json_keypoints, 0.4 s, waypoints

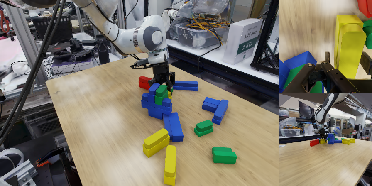R 679 100 37, 0 -25 -97, 100 0 0, 56. Camera 233 -405 494, 43 71 -55, 83 -55 -6
{"arm": {"points": [678.3, 130.5, 153.0, 640.8, 100.4, 36.7, 716.5, 100.4, 37.0]}}

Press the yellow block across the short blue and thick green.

{"arm": {"points": [678.5, 132.2, 156.0, 659.7, 101.1, 40.1, 697.3, 101.2, 40.1]}}
